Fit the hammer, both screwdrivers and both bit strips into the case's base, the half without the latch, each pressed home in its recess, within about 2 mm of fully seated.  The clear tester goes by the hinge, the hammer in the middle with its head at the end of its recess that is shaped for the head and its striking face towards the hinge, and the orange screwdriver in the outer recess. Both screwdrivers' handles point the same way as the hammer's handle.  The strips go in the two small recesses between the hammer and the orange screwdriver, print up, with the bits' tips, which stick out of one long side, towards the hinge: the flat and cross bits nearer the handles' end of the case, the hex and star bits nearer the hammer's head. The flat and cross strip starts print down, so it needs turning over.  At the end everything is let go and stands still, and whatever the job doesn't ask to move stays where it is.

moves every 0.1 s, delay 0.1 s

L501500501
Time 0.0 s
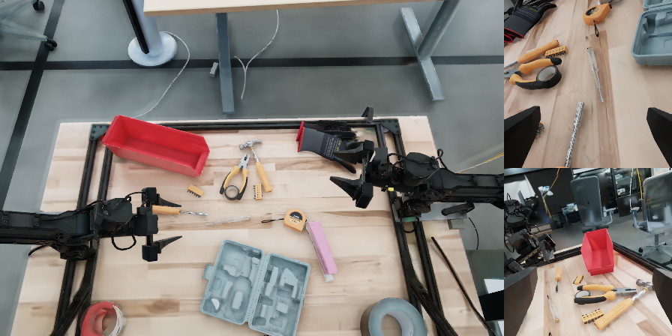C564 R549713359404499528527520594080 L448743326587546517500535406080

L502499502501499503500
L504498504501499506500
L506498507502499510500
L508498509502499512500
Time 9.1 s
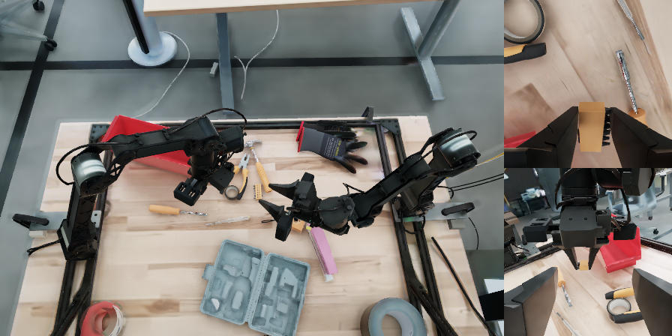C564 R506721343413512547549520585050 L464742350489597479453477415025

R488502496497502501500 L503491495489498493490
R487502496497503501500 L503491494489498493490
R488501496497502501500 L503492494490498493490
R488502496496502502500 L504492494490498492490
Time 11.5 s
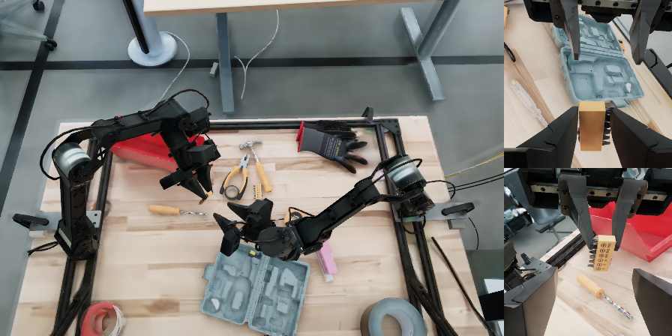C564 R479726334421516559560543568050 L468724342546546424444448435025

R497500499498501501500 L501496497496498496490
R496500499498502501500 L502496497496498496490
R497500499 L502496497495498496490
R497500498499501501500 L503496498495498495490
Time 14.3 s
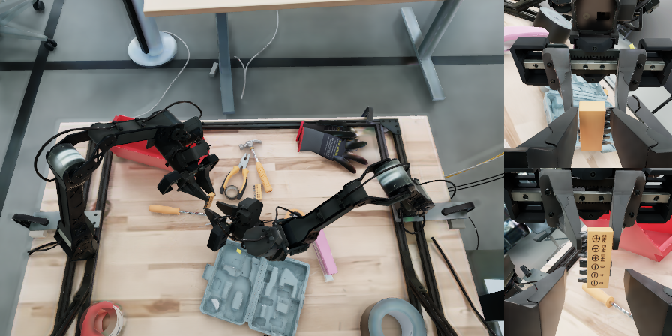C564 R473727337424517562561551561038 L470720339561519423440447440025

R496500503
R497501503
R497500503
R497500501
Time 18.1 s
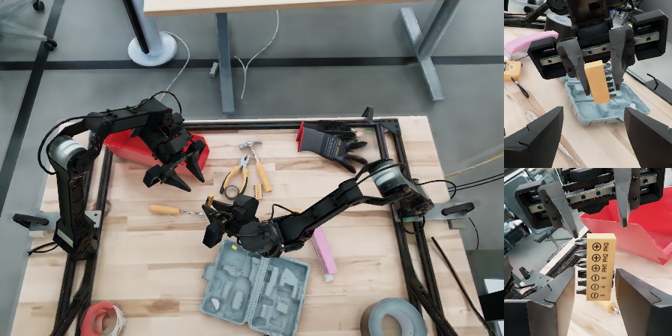C564 R471728339424516562560551561026 L460722347564523427433470432047

hold
hold
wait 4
R499500498499499500490
R496500493498497499490
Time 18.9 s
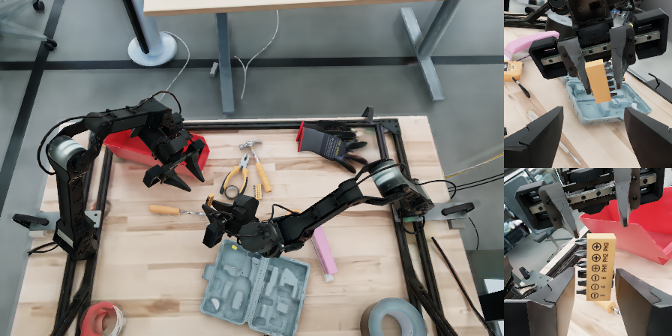C564 R471728338424516562561551561026 L460722347564523427433470432047

R493501487495496499490
R490503480492494499490
R488504474490492498490
R488506470488491496490
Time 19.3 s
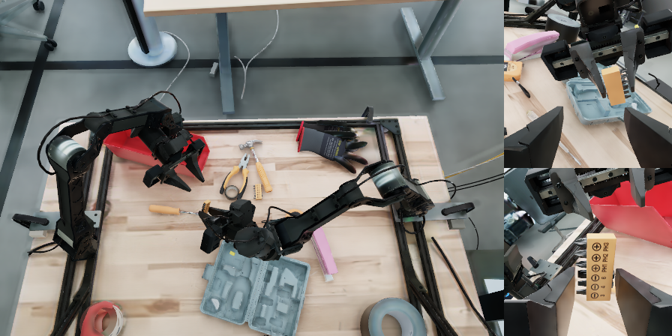C564 R468729333420522556558555560026 L460722347564523427433470432047

R489506466485491495490
R492507464484492494490
R496509463483493493490
R500507463482494492490
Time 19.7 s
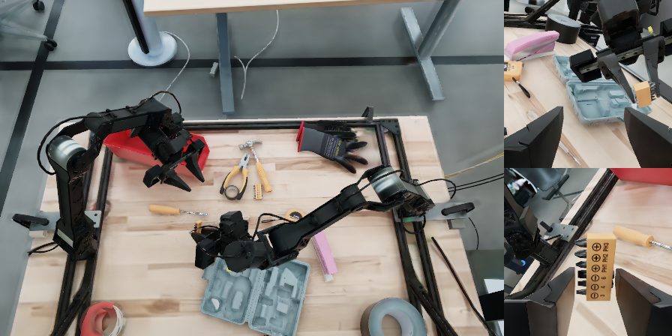C564 R464733319417538540556563554026 L460722347564523427433470432047

R504507464482495491490
R507507466483496490490
R510506469484498489490
R512504473485499489490
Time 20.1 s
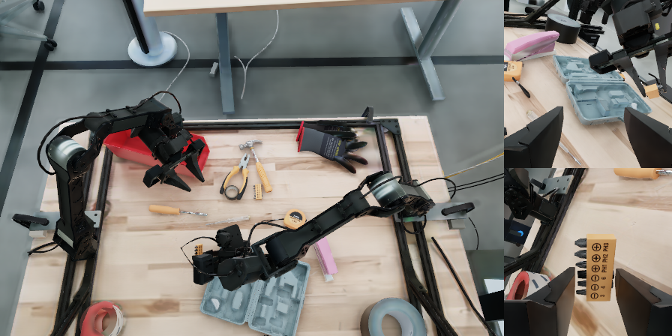C564 R466736304421557524561567542026 L460722347564523427433470432047

R513503478487500490490
R512503482490500492490
R510502487493501494490
R506500492496501496490
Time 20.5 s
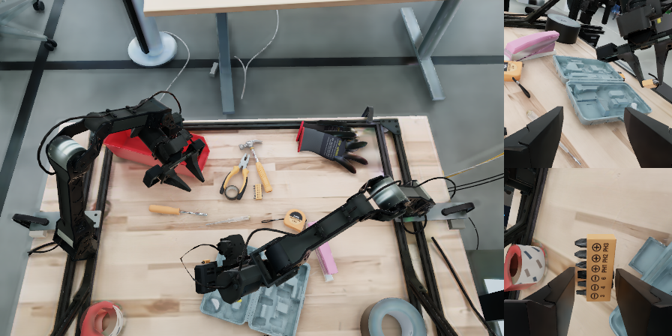C564 R471738295430570514570564531026 L460722347564523427433470432047

R502500497
hold
hold
hold
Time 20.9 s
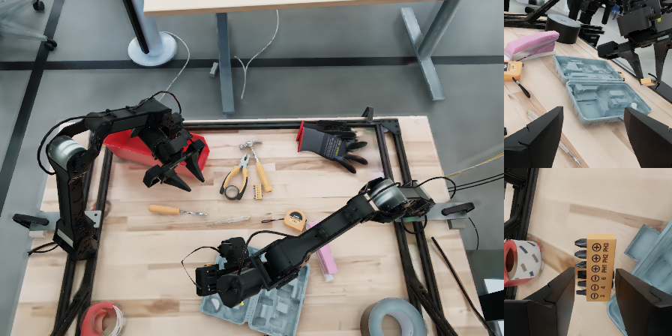C564 R472738293432572513572563529026 L460722347564523427433470432047

hold
R501501498498500499490
R507507491495501496490
R516514482490502491490
R525520474486504485490
R534524469484506480490
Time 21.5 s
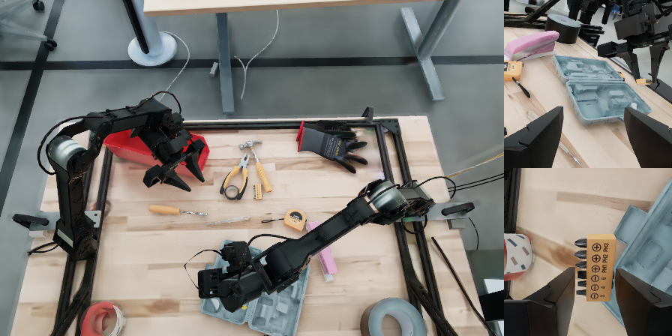C564 R477742289438578508578559521026 L460722347564523427433470432047

R542525468483509477490
R548523469484512475490
R551519471486515474490
R553515475489516473490
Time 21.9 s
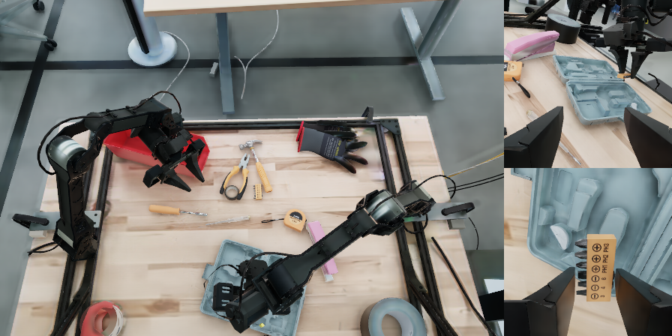C564 R498751274470595495595529495026 L460722347564523427433470432047

R550511480492517475490
R544506484495515478490
R534503489497512484490
R521502493499507490490
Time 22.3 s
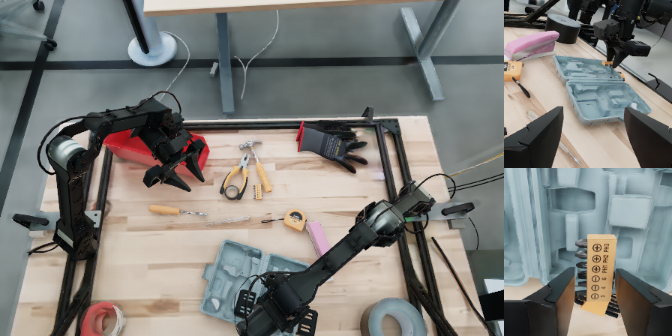C564 R514753268496599491597502475026 L460722347564523427433470432047

R508501497500503496490
R502500500
hold
hold
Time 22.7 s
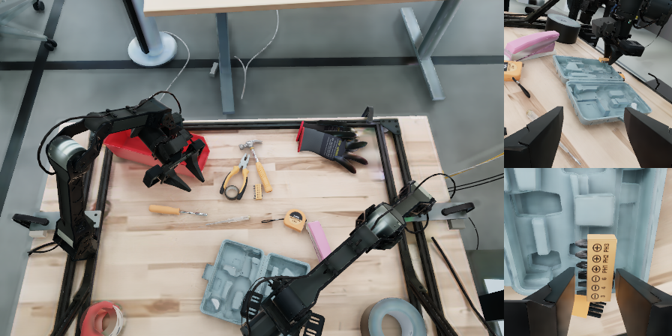C564 R518753266501600491595496471026 L460722347564523427433469432047

hold
hold
R501505499498500499490
R501510497497500498490
R501510498497500498490
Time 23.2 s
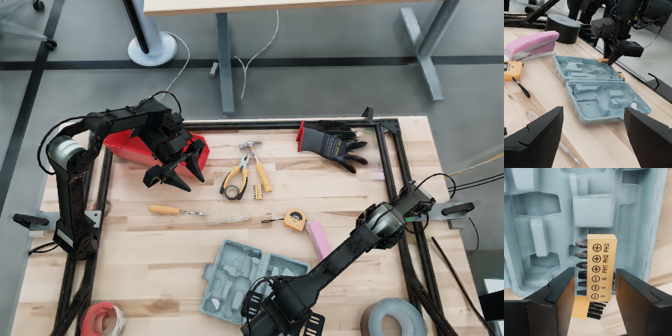C564 R518755266502599489595495470026 L460722347564523427433469432047

R500507499
R499507500
R500506499
R501507500
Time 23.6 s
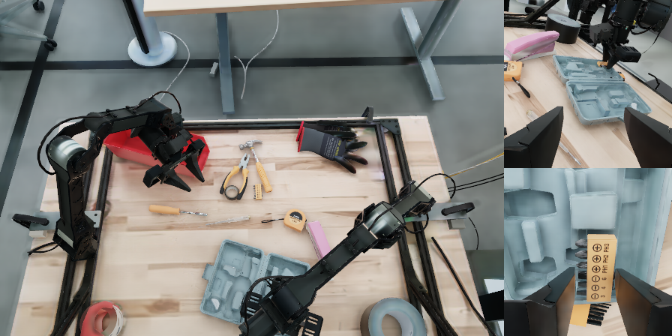C564 R518757266503599487595493470026 L460722347564523427433469432047

R500506500
R500504500500500500514
R500502501500500500505
hold
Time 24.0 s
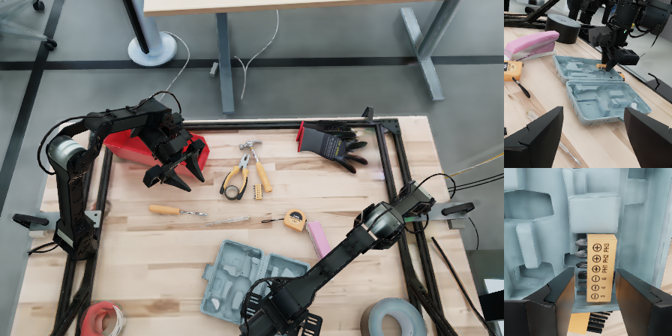C564 R518759266503599487595493470030 L460722347564523427433469432047

hold
hold
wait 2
R501495500
R500489500
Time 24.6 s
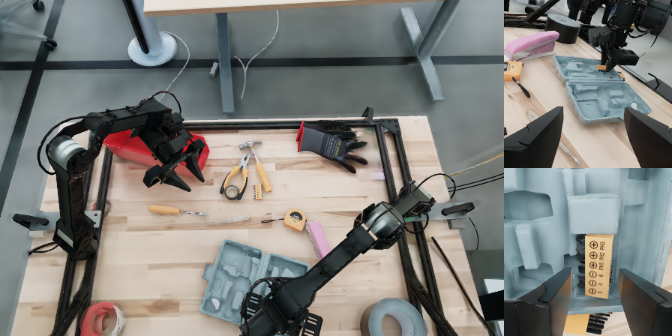C564 R518759266503599487595493470031 L460722347564523427433469432047

R500490500504500503470
R500494500508501506470
R500498500506501505482
hold
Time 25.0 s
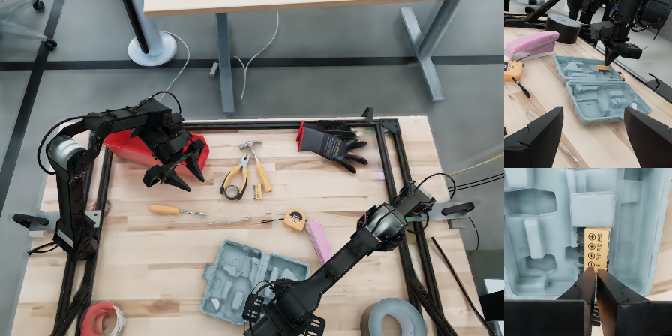C564 R518756265498600493595500470000 L460722347564523427433469432047

hold
hold
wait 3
R503505501
R505509503
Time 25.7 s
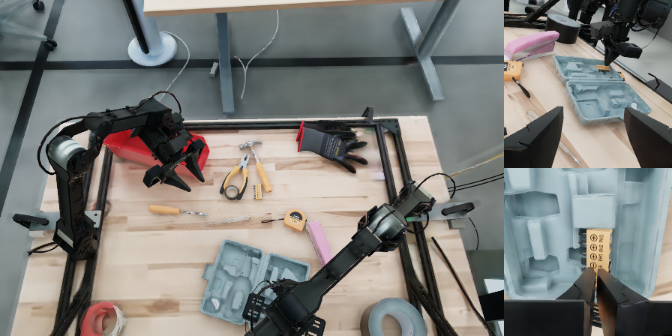C564 R518757266497600494595501469000 L460722347564523427433469432047

R504511502
R501509501
R502509501501500498500
R503511502502500497500
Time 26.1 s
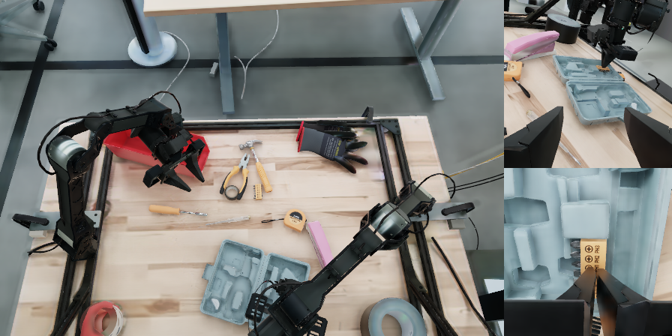C564 R520760266497600494595501470000 L460722347564523427433469432047

R503511502502500497500
R503514503502500497500
R503515503502500497500
R505516504503500497500
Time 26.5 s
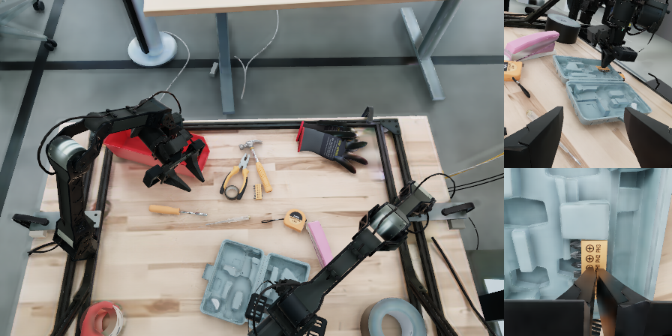C564 R520760266498600494595500470000 L460722347564523427433469432047

R505518505504500496500
R505519504504500496500
R502506502501500499500
R499494500499500501500
R499489500498500502500
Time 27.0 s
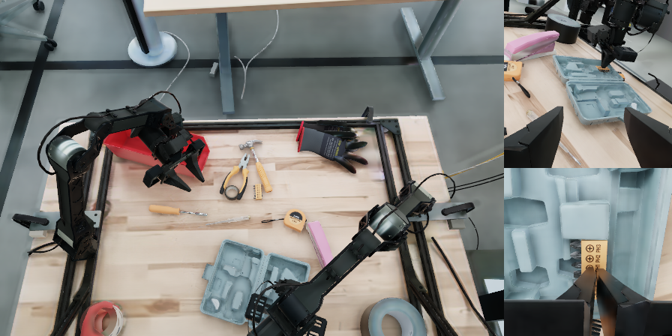C564 R520760266498600494595500470000 L460722347564523427433469432047

R499486500499500502500
R500478503500495501500
R500470506500490501500
R501479505500492501530
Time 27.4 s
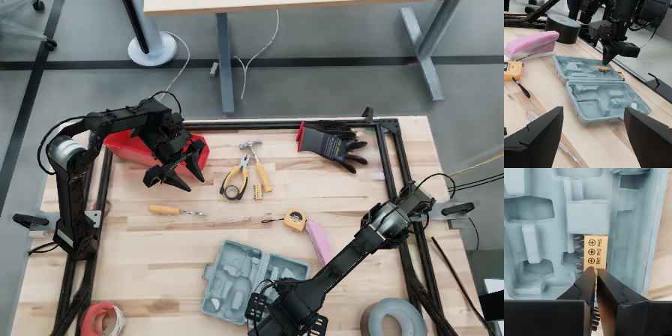C564 R520755267498600494597501474000 L460722347564523427433469432047

R501491502500497500530
R500498500500500500522
R500499500500500500505
hold
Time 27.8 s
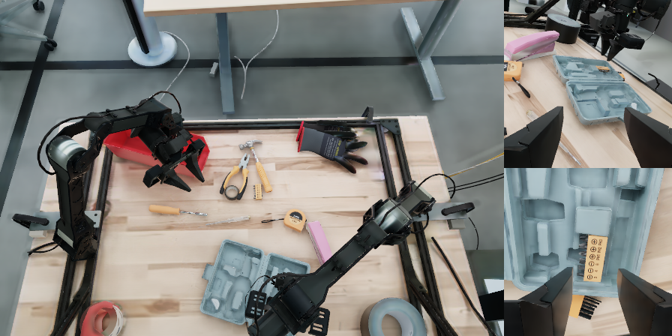C564 R520751269498600494598501479029 L460722347564523427433469432047

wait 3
L499500498500501501500
L497501493502503504500
L493504487504506509500
L489507481506508514500
